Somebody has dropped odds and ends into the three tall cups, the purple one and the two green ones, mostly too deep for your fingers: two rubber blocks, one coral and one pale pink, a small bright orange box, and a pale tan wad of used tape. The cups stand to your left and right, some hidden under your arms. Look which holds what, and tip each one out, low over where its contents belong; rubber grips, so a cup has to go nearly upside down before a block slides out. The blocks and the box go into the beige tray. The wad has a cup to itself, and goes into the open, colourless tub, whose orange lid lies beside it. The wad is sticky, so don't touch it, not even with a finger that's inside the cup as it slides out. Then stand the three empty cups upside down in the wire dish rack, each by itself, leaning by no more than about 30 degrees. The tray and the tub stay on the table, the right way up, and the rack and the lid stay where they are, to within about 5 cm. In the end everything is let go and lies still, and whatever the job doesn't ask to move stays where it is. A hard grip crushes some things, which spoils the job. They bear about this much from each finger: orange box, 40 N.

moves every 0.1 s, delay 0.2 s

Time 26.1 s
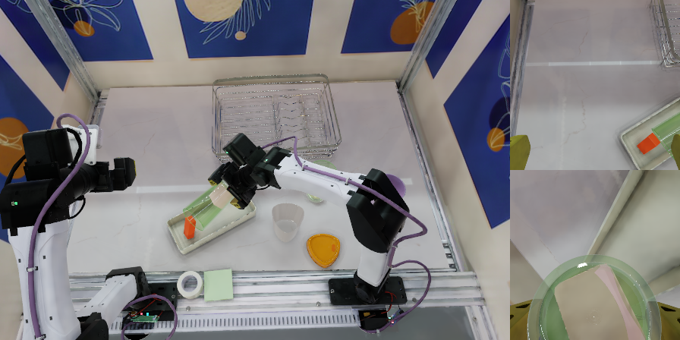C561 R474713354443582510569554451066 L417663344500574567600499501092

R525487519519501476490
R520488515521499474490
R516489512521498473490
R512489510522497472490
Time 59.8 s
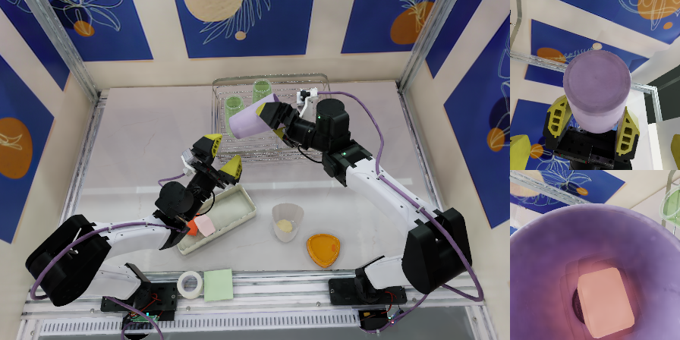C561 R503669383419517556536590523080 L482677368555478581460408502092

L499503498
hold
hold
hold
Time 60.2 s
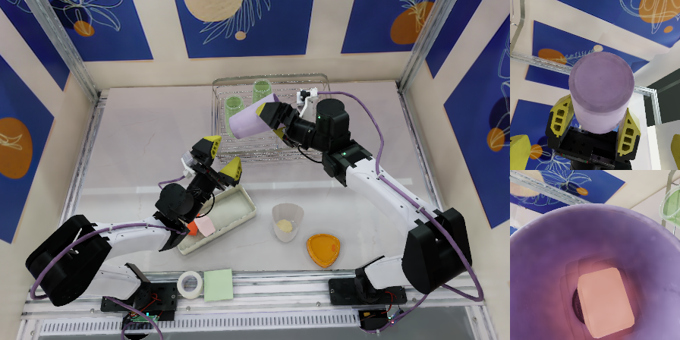C561 R503669383419517556536590523080 L482679367554479581459409504092

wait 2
L506498509
L512496519499501501500
L518496529
L520492534498501501500
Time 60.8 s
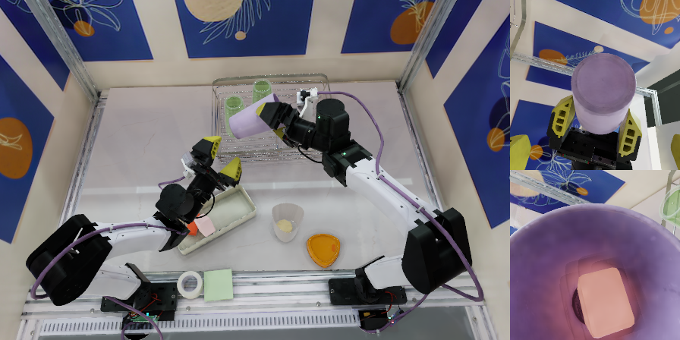C561 R503669383419517556536590523080 L483680368554481582460409505092

L518493534
L517494532498501502500
L516496529498501502488
L515499526498501503488
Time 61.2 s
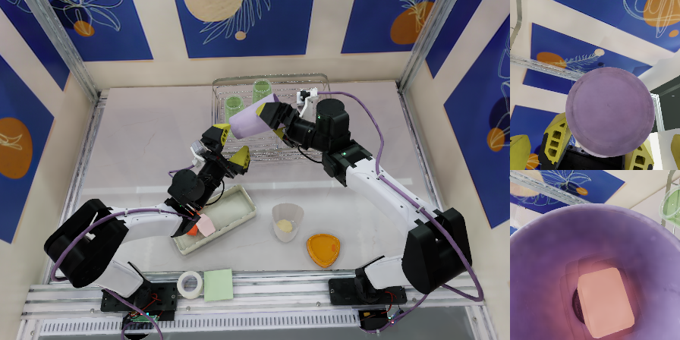C561 R503669383419518556536590523080 L488677377553479582458409504092

L511500522498501503493
L509500518498501503500
L506500515498501503500
L506501512498502502500
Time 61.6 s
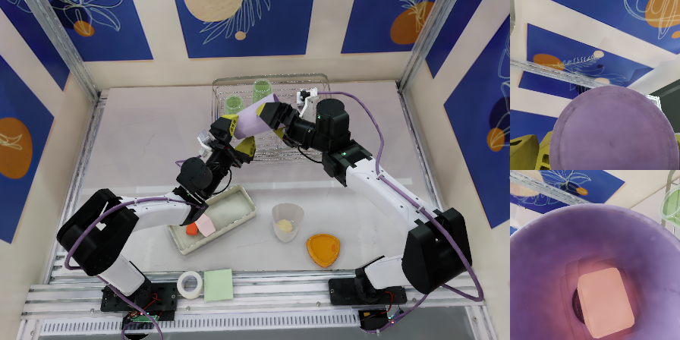C561 R503669383419518556536590523080 L492676383553479582458409504081

L502498507500501501500
L499495503501501500500
L499495502501501500460
L499495502501501500460
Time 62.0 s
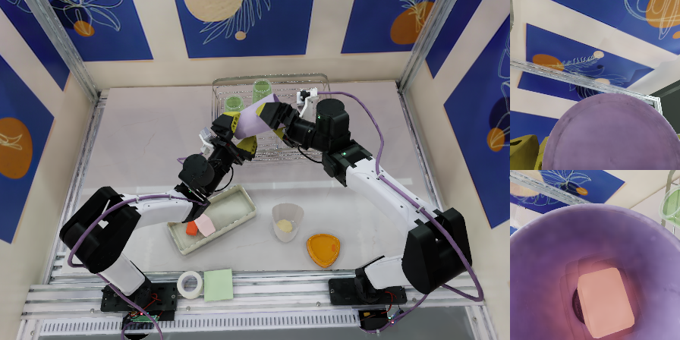C561 R503669383419518556536590523080 L493675384553479582458409504081

L500497502501501501460
L500496502501501500460
L500497502501501500460
R499499500501500501514 L500496502
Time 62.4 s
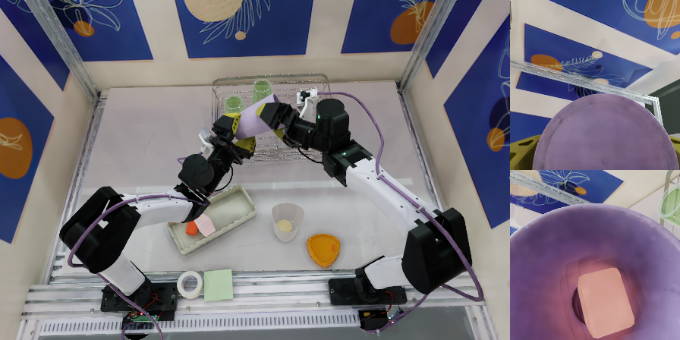C561 R503669383419518556536590523080 L492675384553478582458409503068

R499499500501500501514 L500497502
R500499500501500501513 L500497502
L500497502
R500503499 L501497501
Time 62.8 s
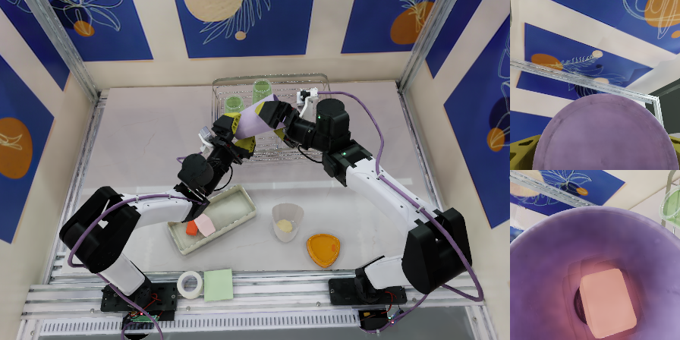C561 R503668383419517556535590524092 L492675384554478582458409503068

R500504499 L501497501
R513511486495499498500 L501497501
R526518474492498496500 L501497501
R541519462491498493500 L500497501
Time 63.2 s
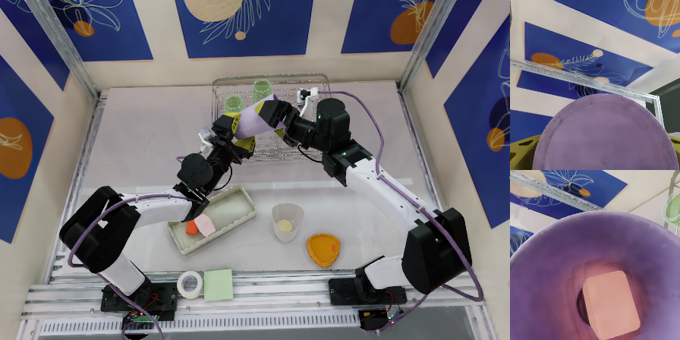C561 R503668383419516556535590525092 L492675384554478581458409504068

R551517458492500491500
R552513464495503485500 L496505497498507503490
R550515469496505479500 L493510493497514506490
R547523473494506473500 L481515488495518507490
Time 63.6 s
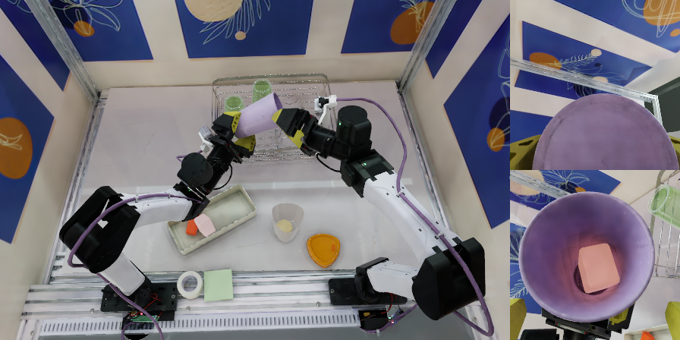C561 R518666374421519558539589524092 L492674384555478581458409504068

R547524474493507469500 L472517479495521506490
R551520472494507466500 L468520470494523505490
R556519469494508463500 L469522466493524505490
R560518467494508462500 L471530463489523505490
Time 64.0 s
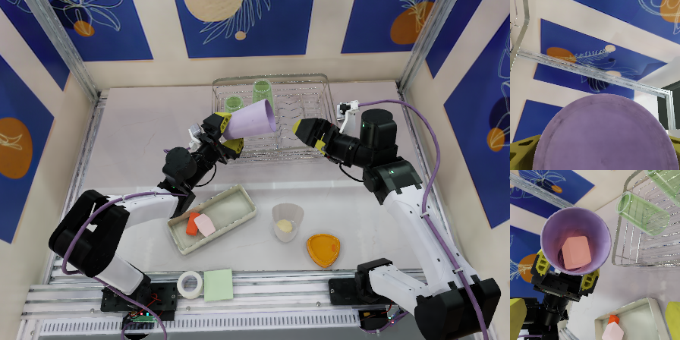C561 R530667368430536562559577521092 L482679384566486574466407513068

R561518463493508461500 L472535461486523505490
R562517462492508461500 L472539460482523504490
R562515461491507461500 L471541459479522503490
R562511462491507462500 L470541455479520501490
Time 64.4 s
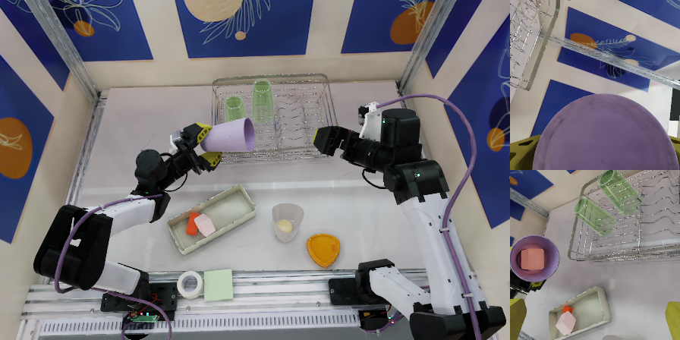C561 R545666361451554568582554517092 L469688378578497563474408528068

R561509463491507462500 L469540451480519500490
R556506465490506465500 L467539451483513500490
R552504466490506468500 L466538452487508501490
R544501472491506475500 L470532458492503501490
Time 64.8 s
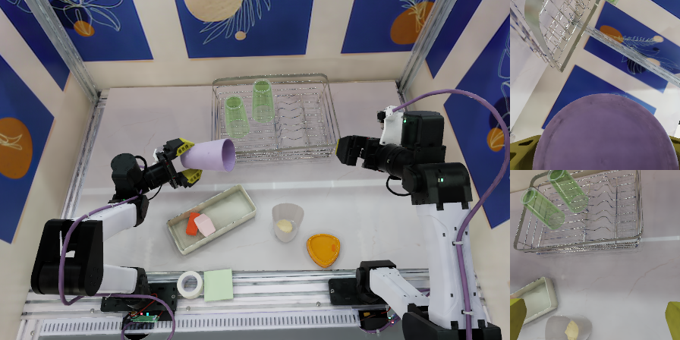C561 R561664355475567570596525510092 L455698370584508553479414547068

R536502477492506480500 L475528464494499501490
R524505481492505487500 L488521473496500501490
R515508484493503491500 L498515479496502500490
R510510486493503494500 L505511484497504499490
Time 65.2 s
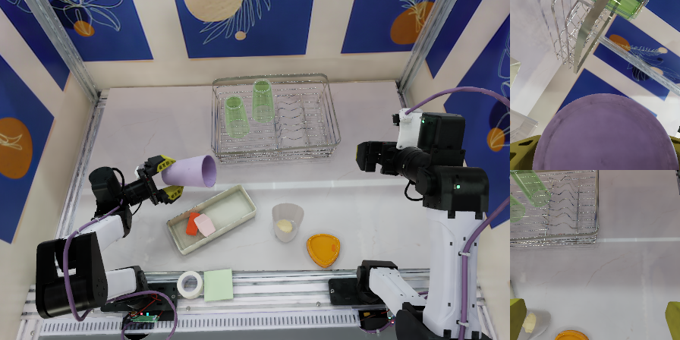C561 R570660351492569572600507505092 L444704363581512557478416549068

R509509487493503495500 L505511486496504499490
R509509488493503496500 L505510487496503499490
R508509488493503497500 L504510487496503499490
R506507489495502497500 L503508489497502499490
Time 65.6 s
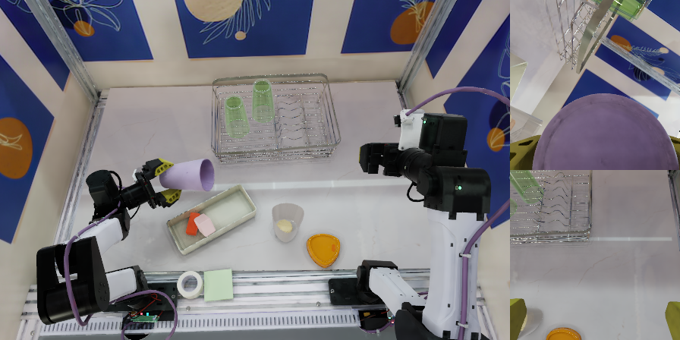C561 R571661350494571571600504505092 L444704362582512555479416550068

R504505492496502498500 L502505493
R502503495 L501502497
R501501498
hold
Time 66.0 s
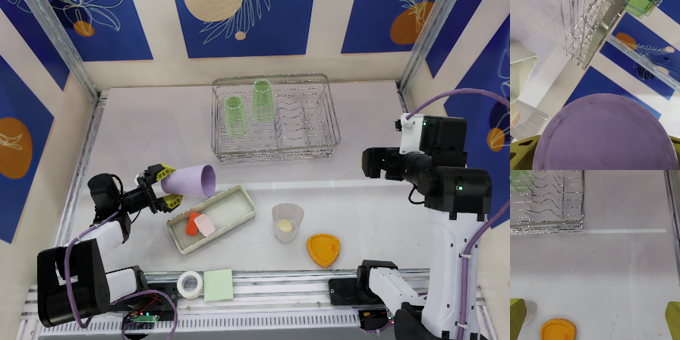C561 R573663348497574567600502502092 L445707359583513553480417552068

hold
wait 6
L495506499503497506490
L491512498507493512490
L487516495511491519490
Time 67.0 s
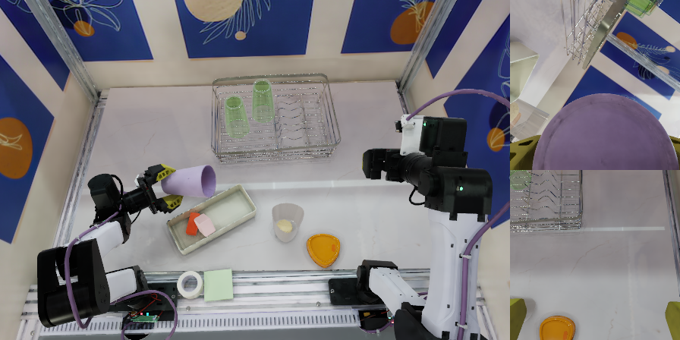C561 R573663348498574567600501502092 L445707359583513554480417551068

L485520495512489523490
L489519496512490526490
L493519496511491528490
L497518497510493529490
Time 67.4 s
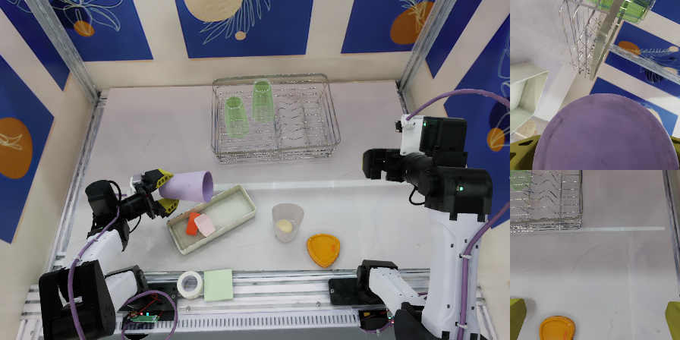C561 R573663348498574567600501502092 L442709356576519562493407537068

L499518498509494530490
L501512501510494531490
L501506503511494532490
L503500505512495532490
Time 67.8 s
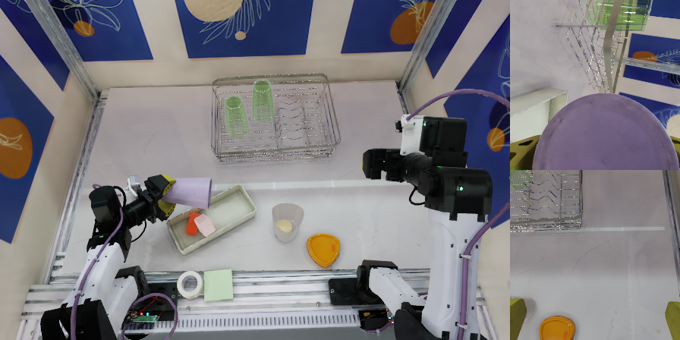C561 R573663348498574567600501502092 L444711354565531569521405523068

L503496507512495531490
L503490509513495531490
L503485510514496530490
L504483511513496529490
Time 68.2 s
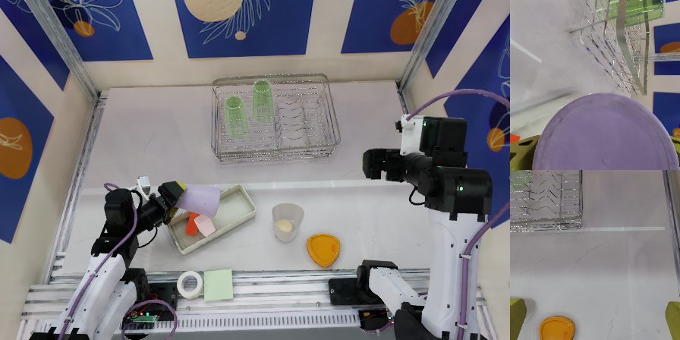C561 R573663348498574567600501502092 L449713351559541570545412515068

L504484511512497529490
L505484511511497529490
L505483511510497528490
L505484511509498528490
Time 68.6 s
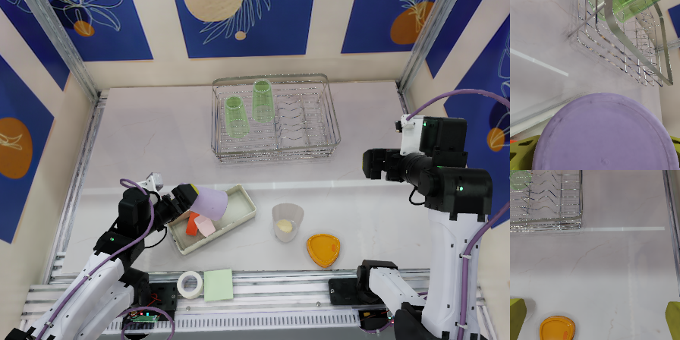C561 R573663348498574567600501502092 L455710350551548571566425503068

L505483511508498528490
L505482510508499529490
L506481510507499529490
L505482509506500530490
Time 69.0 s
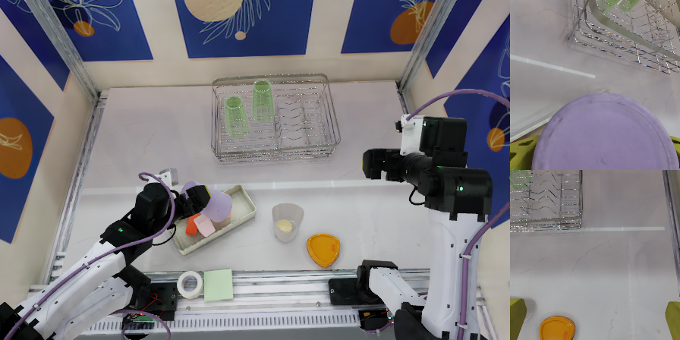C561 R573663348498574567600501502092 L460709351542558570583445496068

L505480508505500530490
L510476507505501530490
L514472506505501531490
L520468507506502525490
